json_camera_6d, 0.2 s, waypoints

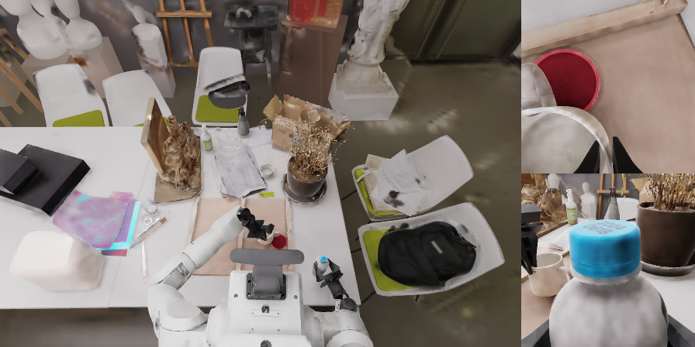R 278 408 1355, -40 -73 55, 91 -33 24, 60. L 21 333 1524, 52 66 54, -33 74 -59, 9. Camera 1552, 1 -57 -82
{"right": {"position": [0.278, 0.408, 1.355], "rotation": [-0.005, -0.597, -0.802, 0.915, -0.327, 0.237], "gripper": 0.060}, "left": {"position": [0.021, 0.333, 1.524], "rotation": [0.788, -0.124, -0.603, -0.332, 0.740, -0.585], "gripper": 0.009}}

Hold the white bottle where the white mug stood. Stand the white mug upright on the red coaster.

{"right": {"position": [0.278, 0.408, 1.355], "rotation": [-0.006, -0.597, -0.802, 0.915, -0.328, 0.237], "gripper": 0.019}, "left": {"position": [0.029, 0.330, 1.525], "rotation": [0.740, -0.026, -0.672, -0.475, 0.687, -0.550], "gripper": 0.000}}
